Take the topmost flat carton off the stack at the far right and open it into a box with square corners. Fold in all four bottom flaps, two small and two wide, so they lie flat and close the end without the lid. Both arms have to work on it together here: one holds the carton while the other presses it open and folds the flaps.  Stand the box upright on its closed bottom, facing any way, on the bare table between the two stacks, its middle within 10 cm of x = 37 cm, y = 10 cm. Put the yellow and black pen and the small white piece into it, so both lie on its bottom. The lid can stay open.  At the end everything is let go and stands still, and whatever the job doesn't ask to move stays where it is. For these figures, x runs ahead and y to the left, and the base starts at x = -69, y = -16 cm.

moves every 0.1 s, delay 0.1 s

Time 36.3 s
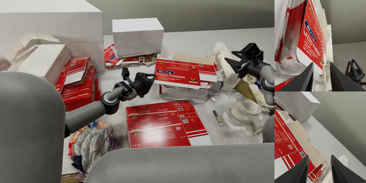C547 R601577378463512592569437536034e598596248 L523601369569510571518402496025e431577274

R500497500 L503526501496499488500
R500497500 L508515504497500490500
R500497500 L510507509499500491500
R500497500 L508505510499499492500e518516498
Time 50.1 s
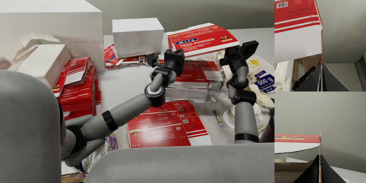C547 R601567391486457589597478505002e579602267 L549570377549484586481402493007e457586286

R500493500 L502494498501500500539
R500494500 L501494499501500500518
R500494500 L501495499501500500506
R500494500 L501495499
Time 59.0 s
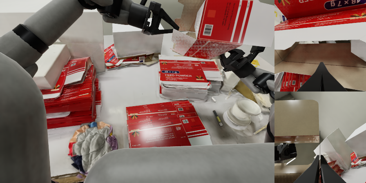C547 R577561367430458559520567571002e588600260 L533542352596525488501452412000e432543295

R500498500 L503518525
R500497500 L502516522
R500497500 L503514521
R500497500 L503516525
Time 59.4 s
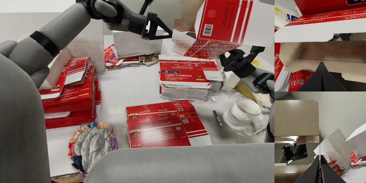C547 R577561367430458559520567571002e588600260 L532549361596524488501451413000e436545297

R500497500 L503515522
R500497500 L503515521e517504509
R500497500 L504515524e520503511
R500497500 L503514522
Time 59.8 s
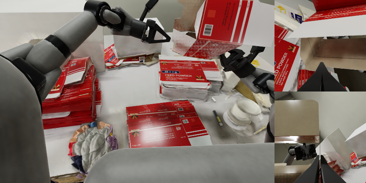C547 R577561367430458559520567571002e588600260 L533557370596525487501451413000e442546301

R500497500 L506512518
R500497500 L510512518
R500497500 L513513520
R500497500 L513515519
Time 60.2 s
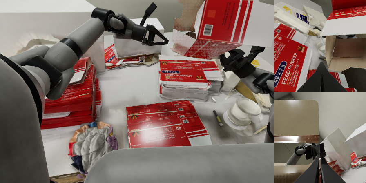C547 R577561367430458559520567571002e588600260 L534565380596524488501451413000e450548305

R500498500 L523506505
R500498500 L534496491
R500497500 L527492490
R500497500 L510484482
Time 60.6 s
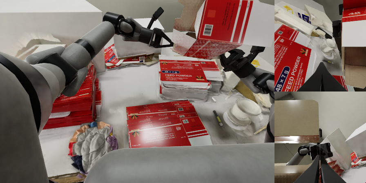C547 R577561367430458559520567571002e588600260 L545566380596524487499453412000e455548307

R500497500 L496477475
R500497500 L499477473
R500497500 L506481476
R500497500 L491486488
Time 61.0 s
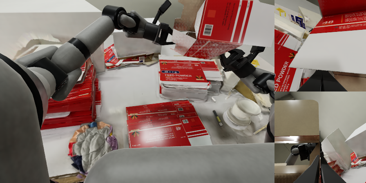C547 R577561367430458559520567571002e588600260 L546558370596524487501452412000e449549305

R500497500 L473486499e484496494
R500497500 L467489507e485494494
R500497500 L466483512
R500497500 L465475514
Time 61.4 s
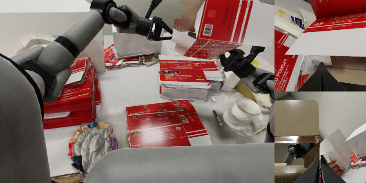C547 R577561367430458559520567572002e588600260 L536554369596523486499451413000e446546303

R500497500 L482457521
R500497500 L501447523
R500498500 L526462503
R500498500 L536480486
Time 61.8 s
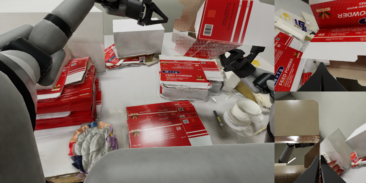C547 R577561367430458559520567571002e588600260 L533538377596524488502452412000e448539305

R500497500 L523496488
R500497500 L506512486
R500497500 L498520480
R500497500 L496526474
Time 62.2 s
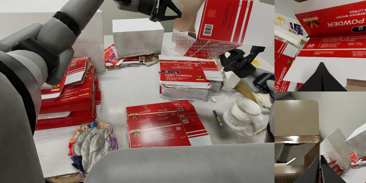C547 R577561367430458559520567571002e588600260 L540539369596524487499453412000e448542305

R500497500 L496518486
R500498500 L504514485e496518495
R500497500 L513512479e500522495
R500497500 L515513476
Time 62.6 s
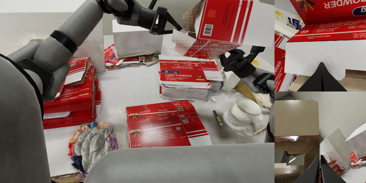C547 R577561367430458559520567571002e588600260 L541547361596525488501453412000e444550302

R500497500 L494510489
R500497500 L473506499
R500497500 L470504503
R500497500 L469506503
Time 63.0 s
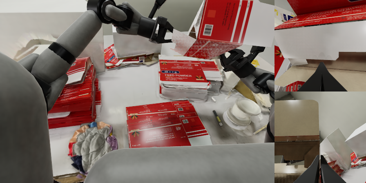C547 R577561367430458559520567571002e588600260 L535551358596525488501451413000e439554298

R500497500 L468508499
R500498500 L468509500
R500497500 L480517492
R500497501 L493523480
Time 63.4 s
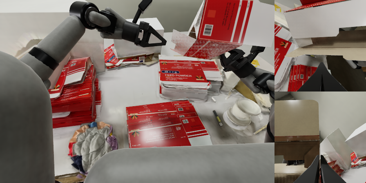C547 R577561367430459559520567571002e588600260 L525555356596524487500452412000e433555292

R500497500 L498524479
R500498500 L513512486
R500498500 L527500491
R500497500 L526491493
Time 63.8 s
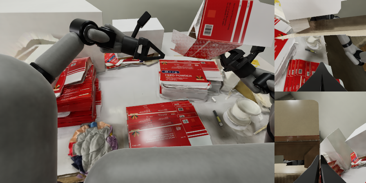C547 R577561367430459559520567571002e588600260 L528563351596525488502451413000e430559289

R500497500 L518477508
R500497500 L515466524
R500497500 L526460523e532482528
R500497500 L536462512
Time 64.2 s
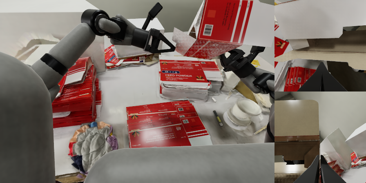C547 R577561367430459559520567571002e588600260 L536555355596525488502451413000e437557295

R500497500 L519477505
R500497500 L496490504
R500497500 L485497503
R500497500 L486497503
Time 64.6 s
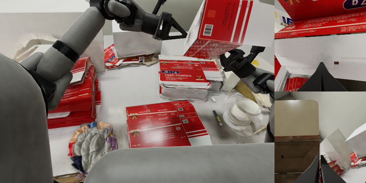C547 R577561367430459559520567571002e588600260 L540547358596524487500452412000e443554300

R500497500 L489497502
R500497500 L491497501
R500498500 L492496501
R500497500 L492496500
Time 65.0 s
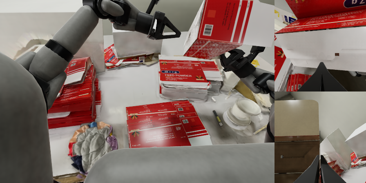C547 R577561367430459559520567571002e588600260 L537547358596524487500452412000e441553299

R500497500 L492496500
R500497500 L494497500
R500497500 L497497500
R500497500 L499497500
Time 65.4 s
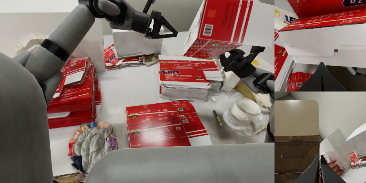C547 R577561367430459559520567571002e588600260 L535547358596524487501452412000e439553299

R500497500 L499497500
R500497500 L499497500
R500497500 L500497500
R500497500 L499497500
R500497500 L499497500
R500498500 L500497500
R500498500 L500498500
R500497500 L500498500
R500497500 L500497500
R500497500 L500497500
R500497500 L500498500
R500497500 L500498500
R500497500 L500497500
R500497500 L500497500
R500497500 L500497500
R500497500 L500497500
R500497500 L500497500
R500497500 L500497500
R500498500 L500497500
R500497500 L500497500
R500497500 L500497500
R500497500 L500497500
R500497500 L500497500
R493500504499501497498 L486500502498497501514
R486503508498501493498 L472503505496493501509
R481504511498500491498 L462506509495490502507
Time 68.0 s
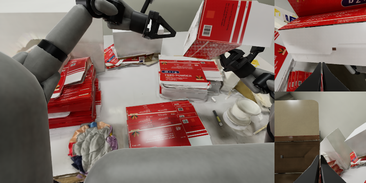C547 R575562368429462559523567571002e588600260 L529547359597524490504450413010e437553297

R486500508499500494498 L475507506496494502500
R488498508500501494498 L476505505497494501507
R485501511499501492498 L470503505496492501508
R481502512499501490498 L462507508495490502505
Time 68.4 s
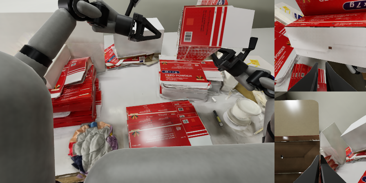C547 R570565371426469560528567569002e589599262 L518549360597525498512446417015e431554292

R488498508500501493498 L476507505496494502500
R488498508500501494498 L477506504497494502509
R485502510499501492498 L470503505496492501509
R481501511499501491498 L462506508495490502505
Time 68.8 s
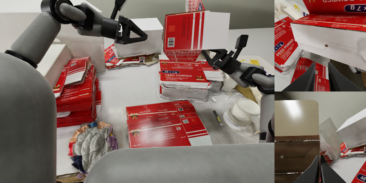C547 R564567374424478561535565568002e589598264 L507551362596526507521442421024e426555287

R488497508500501493498 L475506505496494502500
R488497508500501493498 L476506505496494501509e494502492
R485501510499501492498 L469504506496492501509e492502489
R481501511499501491498 L464507507495491501505
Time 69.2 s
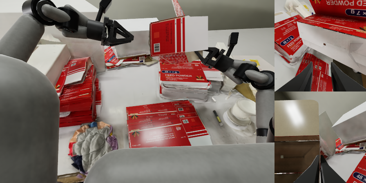C547 R559569377422485561541563567002e590597265 L497553364595528513528439426030e423555283

R488497508500501494498 L476506504496494501500
R489497508500501493498 L475505505496493501509
R486501510499501491498 L469505506496492502509
R481501510499501490498 L462507507495490502505
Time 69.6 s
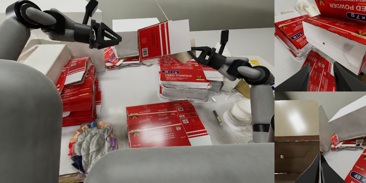C547 R554572380422494562547560565002e590596268 L486556365593530521536436432038e420555279

R488497507500501493498 L476505505496494501500
R486499508500501491498 L476506504496494501509
R482505511498502487498 L469505505496492502509
R483502508499500490498 L473504504496493501505
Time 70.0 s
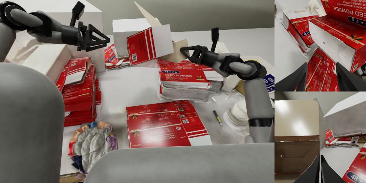C547 R547575384423507563557554562002e591594272 L473559367590533529544433440048e417553275

R484500509499501488498 L479503504497495501500
R480506512498502484498 L481503504497495501500e495488495
R475508512497501482498 L484501503498496501500e495488495
R479507512497502482498 L491498502
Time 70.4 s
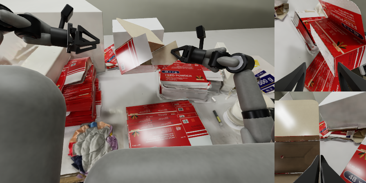C547 R538579387426524563566543561002e590590278 L465561368587536534549432446049e415552272

R480508513497503482498 L497498501
R480509512497503481498 L499497501
R479508512497502481498 L500497501
R480507512498503481498 L500497501
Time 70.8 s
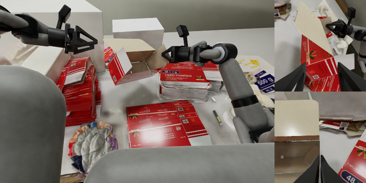C547 R531585390436543564577529557002e588586286 L464561368587536534549432446049e415551272

R481507512498503480498 L500497501
R479507511497502481498 L500497501
R483510511496502483498 L500497501
R485513510496502485498 L500497500
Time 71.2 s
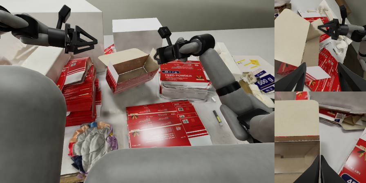C547 R523592394453562563584509554002e582580295 L464561368587535534549432446049e415551272

R490521507494501489498 L500497500
R493524505492500492498 L500497500
R496518505492500494498e483490511 L500497500
R495511506493500495498e483489512 L500496500e498492499
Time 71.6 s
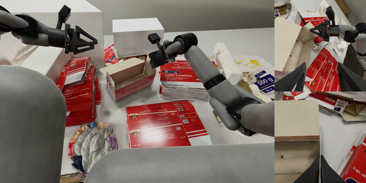C547 R520602396464574557585501552002e576575301 L464561368587535534549431446049e415551272

R491506505493499497498 L500496500e498492499
R494508505493499496498 L500497499
R495506502496499497528 L500496500
R497501500498499498528 L501497500
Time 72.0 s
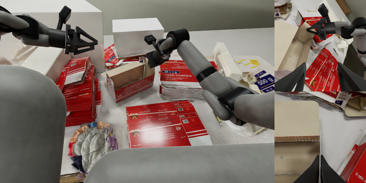C547 R518605399468580550585501552006e570571305 L464562368587536534549432446049e414550272

R498500498499499499520 L500497500
L499496500
R499498499 L500497500
R498498499 L500498500
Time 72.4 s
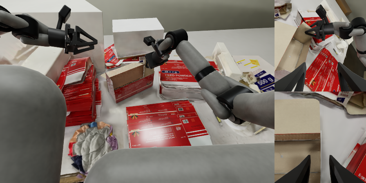C547 R518607398469582549585501552029e570571306 L464561368587536534549432446049e414550272

R499498499 L500498501
R503484494 L500498500
R507471488 L500498500
R509461488 L500498500
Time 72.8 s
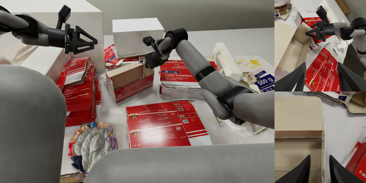C547 R518602395468582547584502554029e570571305 L464561368587535534549432446049e414550272

R510474494 L500497500
R513477495503501501500 L500497500
R518472493504501502500 L500498500
R523468494505502502500 L500498500
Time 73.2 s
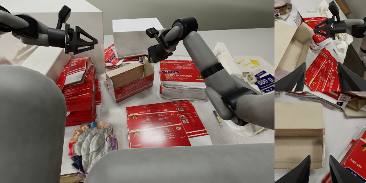C547 R522591392466580550584501554029e573572304 L464561368587535534549432446049e414550272

R516478496504502501500 L500497500
R513485496503501502500 L500497500
R513486497502500502500 L500497500
R515485498503501501500 L500497500
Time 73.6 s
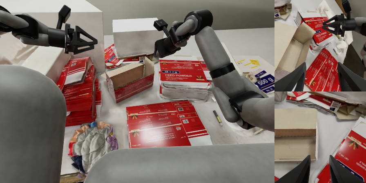C547 R529584392466576555585500553029e577572303 L464561368587535534549432446049e414550272

R509486498 L500497500
R506488497502500502500 L500497500
R506490498 L500498500
R506490499501500502500 L500498500
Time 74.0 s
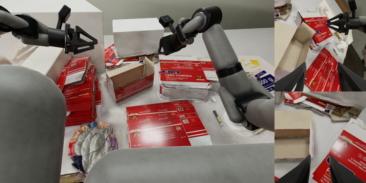C547 R532581391466574557585499552029e580572302 L464561368587535534549432446049e414550272

R505491498 L500497500
R506489498502500502500 L500497500
R505490498 L500497500
R502494499 L500497500
